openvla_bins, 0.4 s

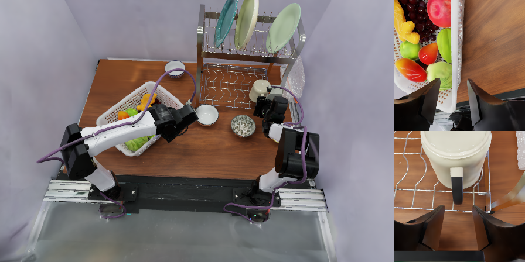R 315 -120 1001, 2 -59 80, 100 6 2, 46. L -135 -5 845, -12 -10 99, 65 74 16, 43. Camera 916, 2 -46 -89

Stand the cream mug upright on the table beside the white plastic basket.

129 123 135 128 128 128 5 128 128 128 128 128 128 127
